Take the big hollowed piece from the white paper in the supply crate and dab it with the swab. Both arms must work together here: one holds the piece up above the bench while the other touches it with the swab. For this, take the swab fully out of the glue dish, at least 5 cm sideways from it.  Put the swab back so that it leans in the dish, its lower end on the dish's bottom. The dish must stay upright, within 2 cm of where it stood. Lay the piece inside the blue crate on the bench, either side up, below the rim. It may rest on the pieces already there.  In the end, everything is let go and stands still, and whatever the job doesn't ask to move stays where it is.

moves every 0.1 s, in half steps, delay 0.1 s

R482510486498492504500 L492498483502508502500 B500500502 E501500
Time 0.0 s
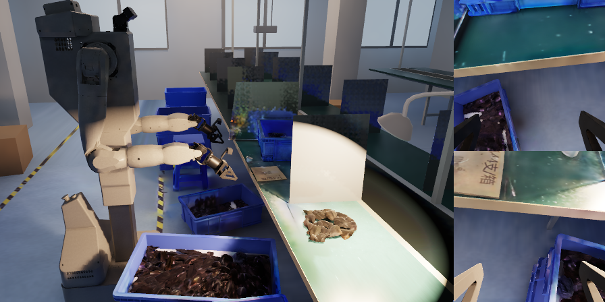C520 R509671629579561506517488402089e359641615 L495669769578560517510516402089e345641744 E500555

R460528479497486510500 L485498462503516504500
R445538461494482511500 L478496449507522507500
R437548454492482513500 L470502448507522509500
R435548453492480513500 L468502448507522509500
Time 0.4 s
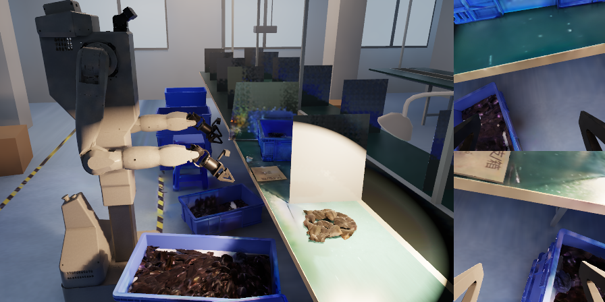C520 R503674625575565513528487405089e356640606 L493667762578562511499519402089e343640748 E500555

R459530473495488509500 L480502471505514505500
R461528473495488507500 L482500469505514505494
R451534473497484510500 L478500455505520507494
R440538468496478512500 L473498444507524507500
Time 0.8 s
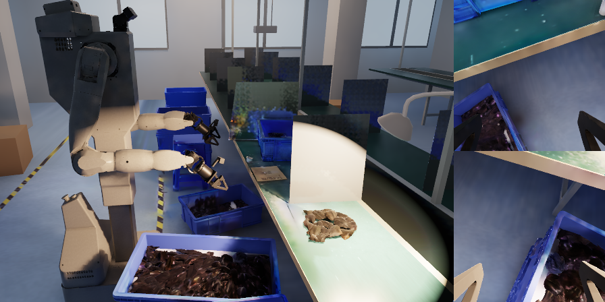C520 R495679618569570517538485409089e350636593 L489667755576565504486522403085e339639754 E500555

R454534468495488509500 L482500469505514505500
R458534466495488509500 L482500471505514505500
R450538469496482512500 L477500457505518507500
R440540462494478511500 L473496444507524507500
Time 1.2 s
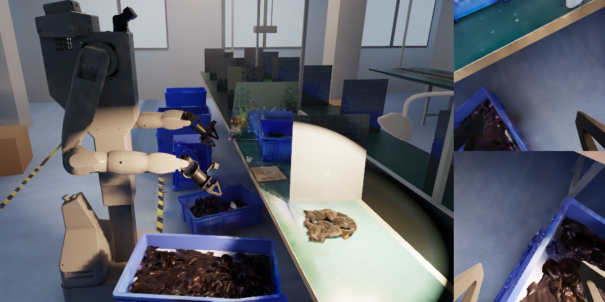C520 R487684613563575523549485414089e346632582 L485667747574568497474525407083e338638760 E500555

R454534464493488509500 L482496467505514505500
R454536468495488509500 L486496472505514505500
R448538469496484512500 L481496459505518505496e502494518
R439542460494480513500 L475496444507524507496e503492525
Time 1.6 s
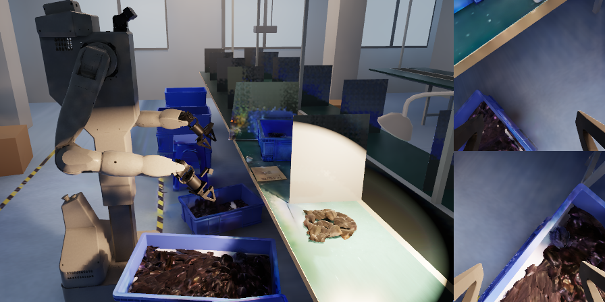C520 R479688607555579527559486421089e344626572 L480667738569572492461527412083e337636766 E500555

R454536464495488509500 L486494468506514503500
R456534466495488509500 L488492466503514504500
R448538469496482512500 L483494459505518505500
R436544461494478513500 L480490449507524505500
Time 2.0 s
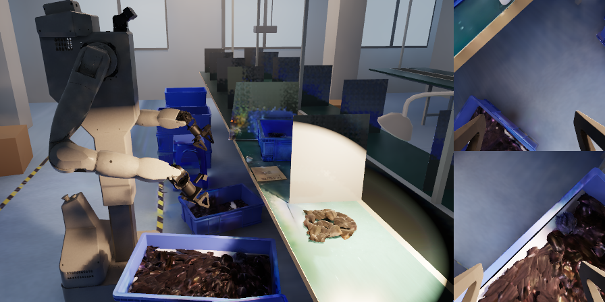C520 R471693601547583531568488428089e342620563 L476667730565575486449529419080e337634770 E500555

R455534462493488509500 L488492466504514502500
R454532466495488509500 L489492472505514505494e513496510
R448536467497484510500 L483494461507518507494
R437542459494480511500 L479488445505522505500
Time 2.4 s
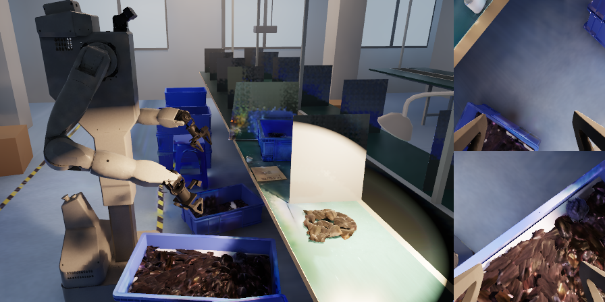C520 R463698594538586532577490437089e342614556 L472667723560578482439530427076e340633775 E500555

R453536462495488509500 L487490464502514502500
R452534467494488511500 L489492472506514503500
R448536467496484512500 L483494459507518505500
R440538464496482512500 L482492451507522507500e526498503
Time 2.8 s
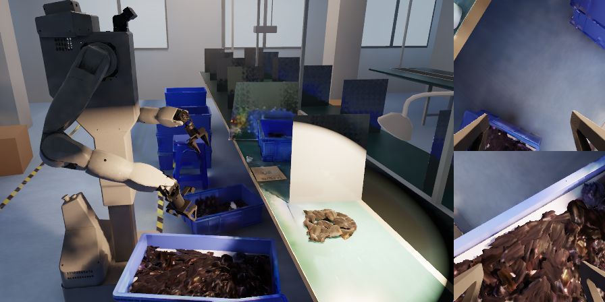C520 R454704588529590533584493446089e342609550 L468666714554581477429530436074e343631778 E500555

R457530462495488509500 L492490469504514503500e513506490
R459526471495490507500 L494492471502510502500
R464524479497490506500 L488494466501512504500
R464524481497490508500 L492492469502510502500
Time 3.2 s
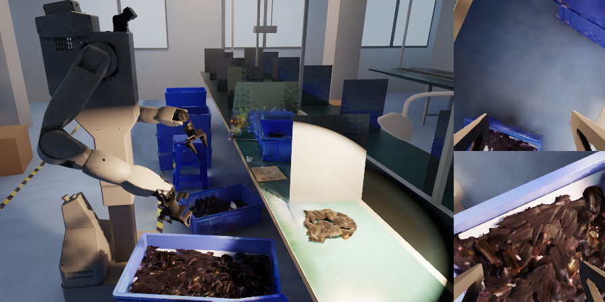C520 R448708582522592533589495454089e342605546 L465666708549584475422529445074e346631778 E500555

R466524481497492508500 L495492475502508500500
R474518484499494506500 L491496475500508502500
R477516487499496504500 L495496479500506502500e500508482
R477516489499496504500 L498496486502504500500e495512475
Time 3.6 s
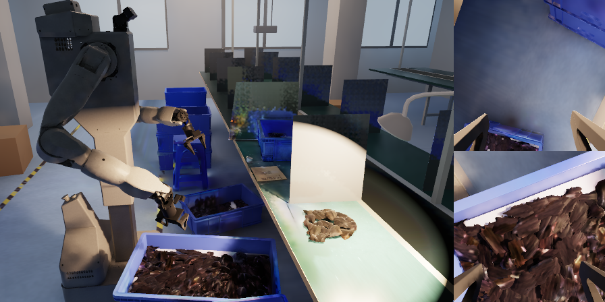C520 R444710579517593532591498459089e343603545 L463665704546585474418529451074e348631777 E500555

R477516491499496504500 L496496481500504500500
R477516491499496504500 L491498477498506502500
R477516489497496504500 L490500481500506502500
R481514491 L496498487e489512472
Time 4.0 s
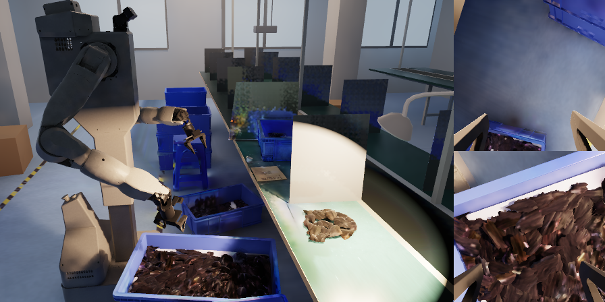C520 R442711578515594532592499461089e343602544 L464664702545585474417529452074e349633775 E500555

R484510496 L497498494e486512472
R488508498 L501496490
R490508501 L490504483
R490508501 L491504491
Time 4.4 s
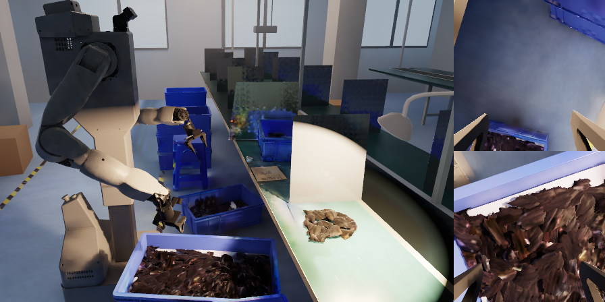C520 R441712577514594531592499462089e343601543 L465663702546585475417531453074e348634772 E500555

R490508501 L495502493
R492508501 L497502494
R494504499 L497502496
hold
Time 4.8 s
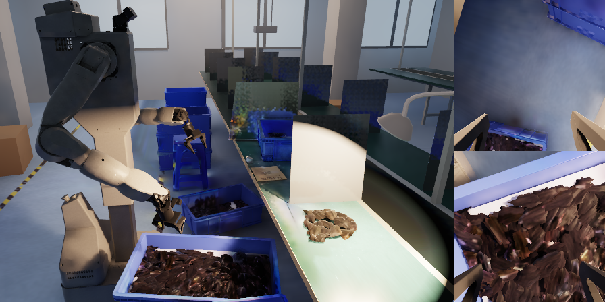C520 R440713577514594531592499462089e343601543 L464664702545585474417530454074e347634772 E500555

hold
hold
B505500500
B510501500
B514501500
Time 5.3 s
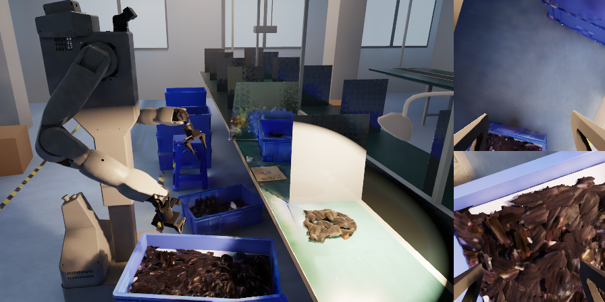C520 R439713577513594531593500462089e343601543 L464664702545585474417530454074e348634772 E500555

B518501500
B520501500
B520501500
B520501500
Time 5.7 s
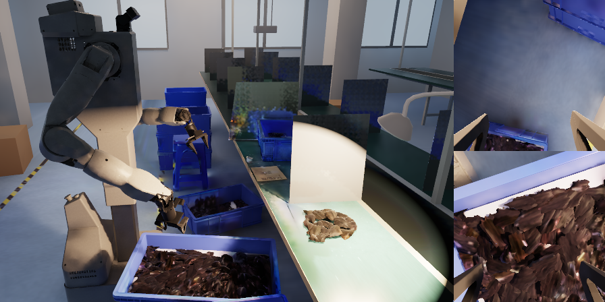C520 R443713577513594531593500462089e347601544 L468664702545585474417530454074e351634772 E500555

B520502500
B520502500
B520502500
B520502500
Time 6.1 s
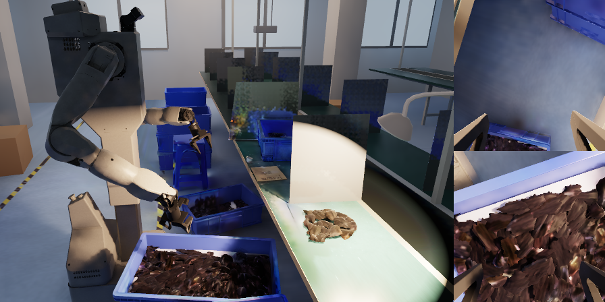C520 R448713578513594531593500462089e352601545 L473664703545585474417530454074e356634773 E500555

B520502500
B520502500
B520502500
B520502500
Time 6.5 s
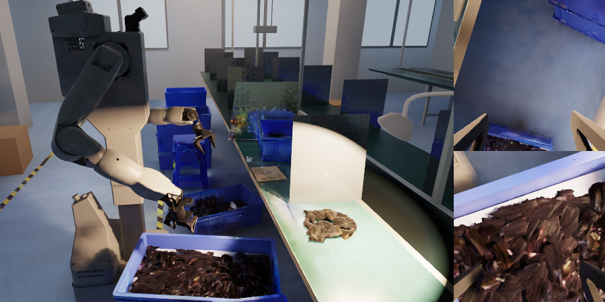C520 R453713579513594531593500462089e357601545 L477664704545585474417530454074e361634774 E500555

B520502500
B520502500
B520502500
B520502500
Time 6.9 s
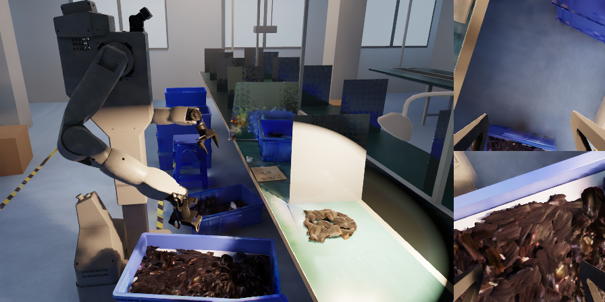C520 R458713580513594531593500462089e362601546 L482664704545585474417530454074e366634775 E500555

B520502500
B520502500
B520502500
B520502500
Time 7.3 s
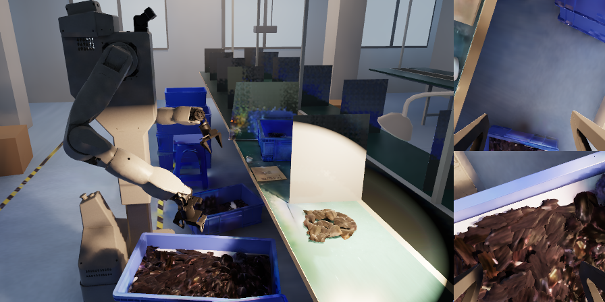C520 R463713580513594531593500462089e367601547 L487664705545585474417530454074e371634775 E500555

B520502500
B520502500
B520502500
B520502500
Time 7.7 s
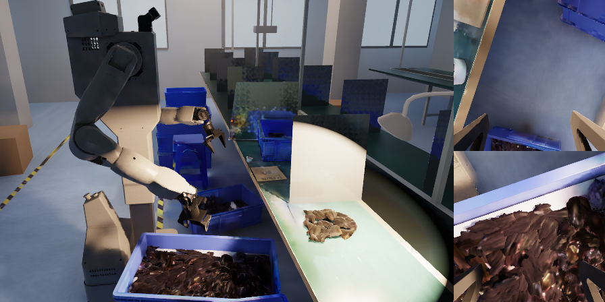C520 R468713581513594531593500462089e371601548 L492664706545585474417530454074e376634776 E500555

B520502500
B520502500
B520502500
B520502500
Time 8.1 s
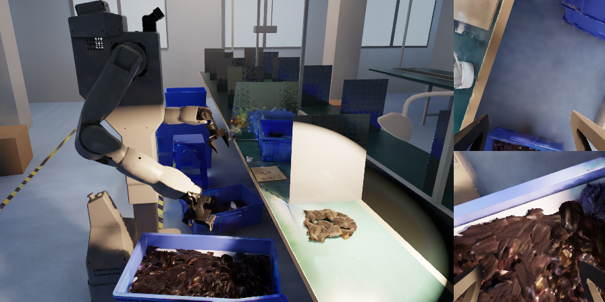C520 R473713582513594531593500462089e376601549 L497664707545585474417530454074e381634777 E500555

B520502500
B520502500
B520502500
B520502500
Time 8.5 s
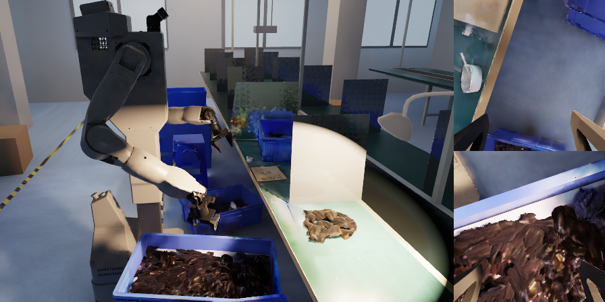C520 R477713583513594531593500462089e381601549 L502664708545585474417530454074e385634778 E500555

B520502500
B520502500
B520502500
B520502500
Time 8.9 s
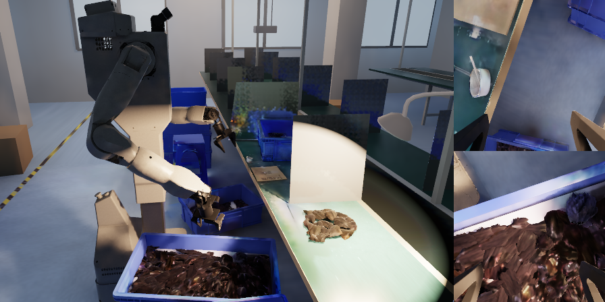C520 R482713584513594531593500462089e386601550 L507664708545585474417530454074e390634779 E500555

B520502500
B520502500
B520502500
B520502500
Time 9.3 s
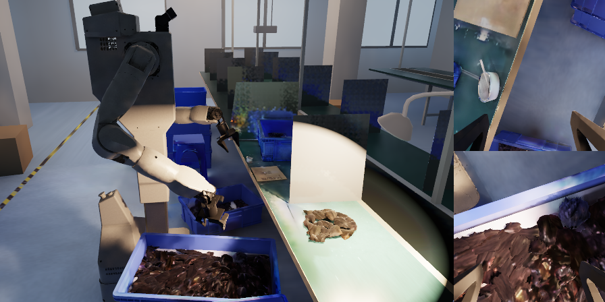C520 R487713584513594531593500462089e391601551 L512664709545585474417530454074e395634779 E500555

B520502500
B520502500
B520502500
B520502500
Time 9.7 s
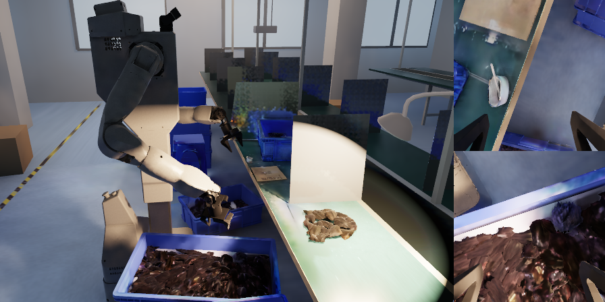C520 R492713585513594531593500462089e396601552 L516664710545585474417530454074e400634780 E500555

B520502500
B520502500
B520502500
B520502500
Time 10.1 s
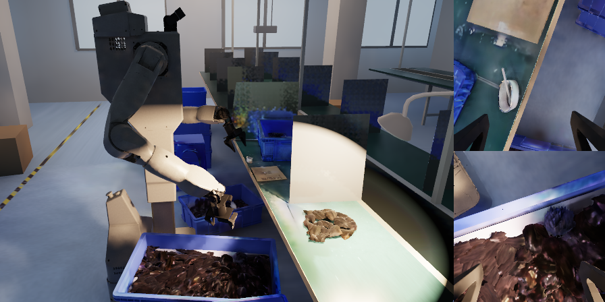C520 R497713586513594531593500462089e401601553 L521664711545585474417530454074e405634781 E500555

B520502500
B520502500
B520502500
B520502500
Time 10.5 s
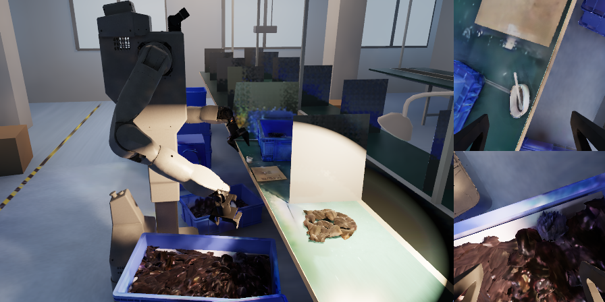C520 R502713587513594531593500462089e406601553 L526664712545585474417530454074e410634782 E500555

B520502500
B520502500
B515502500
B510501500
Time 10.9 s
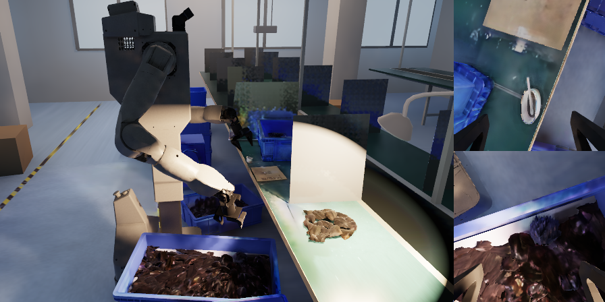C520 R506713588513594531593500462089e410601554 L530664712545585474417530454074e414634783 E500555

B506501500
hold
hold
hold
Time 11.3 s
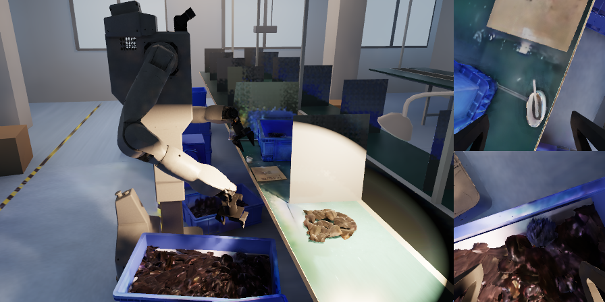C520 R508713588513594531593500462089e412602555 L533664713545585474417530454074e416634783 E500555

hold
R504522501502498500500 L500502498500498500493
R508542499 L500504498500496500493
R512562498 L500508498500496500490
R520566501502500500500 L498512498500494502495e473518448
R520558501 L496512497500494502500e468520439
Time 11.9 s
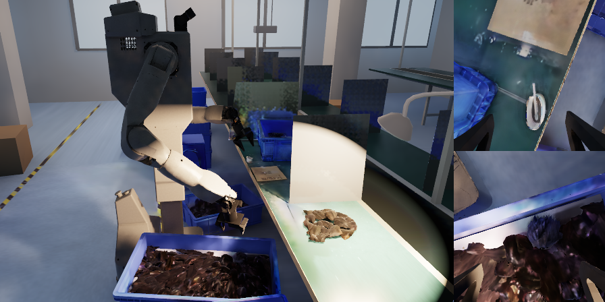C520 R508722587512594532593501463089e415606558 L533664712546585474417530453063e416635781 E500555

R522558499502498498500 L493514489498492502495
R520558499 L488516482496496503495
R520556499 L496516497500496502500e476512451
R514532504 L498512500e475512444
